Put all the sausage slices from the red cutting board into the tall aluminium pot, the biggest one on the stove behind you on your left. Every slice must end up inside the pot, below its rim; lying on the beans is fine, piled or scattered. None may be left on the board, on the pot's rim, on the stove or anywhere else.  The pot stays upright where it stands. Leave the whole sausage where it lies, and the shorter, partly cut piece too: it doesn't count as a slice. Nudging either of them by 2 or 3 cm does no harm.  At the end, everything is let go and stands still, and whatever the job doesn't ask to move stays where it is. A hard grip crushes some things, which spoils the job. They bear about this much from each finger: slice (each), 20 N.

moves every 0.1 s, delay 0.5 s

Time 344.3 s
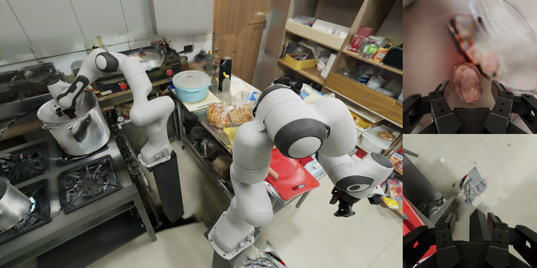C543 R650707355500600500486500401048e556574349 L278721520499600502422498562062e385605512

L508426497496497498500
L507441497495497498500
L506464497495496498500
L505480497495496498500
L505493497494496498500
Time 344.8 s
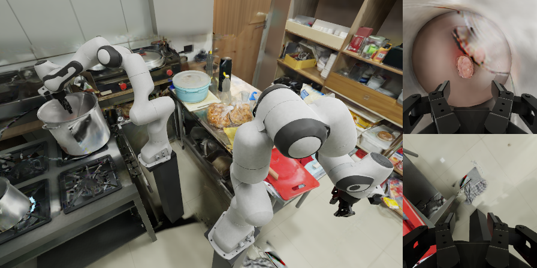C543 R650707355500600500486500401048e556574349 L277688520498600503423497564062e392595505

L505498496494496498500
L505499496494496498500
L504499496494497498500
L504499495494497499500
L503499495495497499500
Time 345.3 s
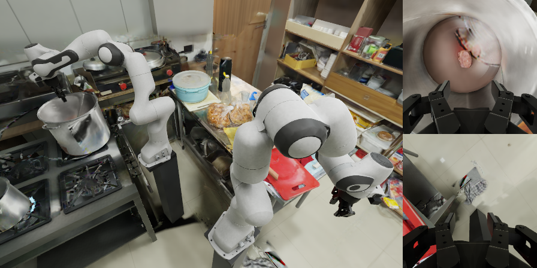C543 R650707355500600500486500401048e556574349 L277669521499600505424496564062e396590501

L502499497496497499500
L501500498497498499500
hold
L498502499
L498502499
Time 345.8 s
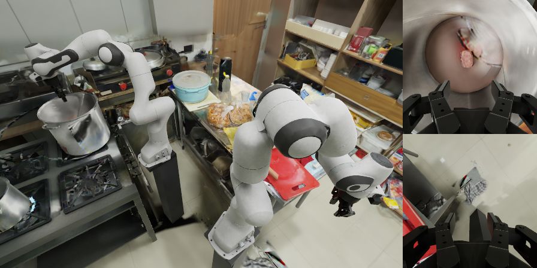C543 R650707355500600500486500401048e556574349 L278669520499600503423498564062e396590501

hold
hold
hold
hold
hold
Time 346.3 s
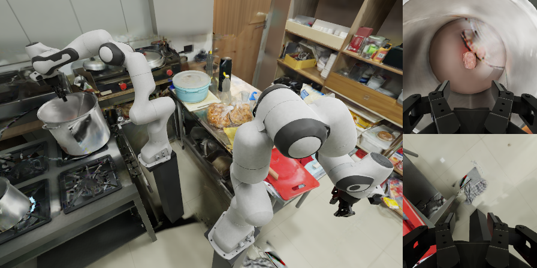C543 R650707355500600500486500401048e556574349 L279669520500600500422500562062e397590502

hold
hold
hold
hold
hold
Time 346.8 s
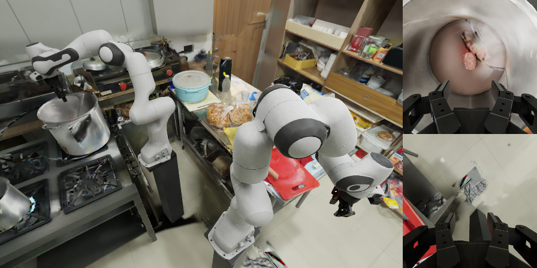C543 R650707355500600500486500401048e556574349 L278669520500600499421501562062e396591503

hold
hold
hold
hold
hold
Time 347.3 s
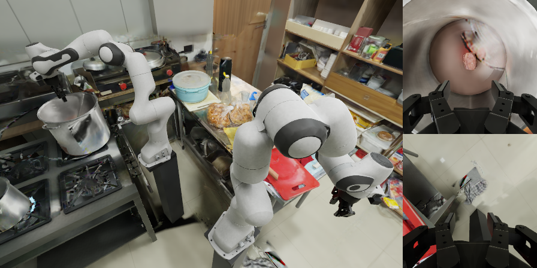C543 R650707355500600500486500401048e556574349 L278669519500600499421501562062e396591503

done
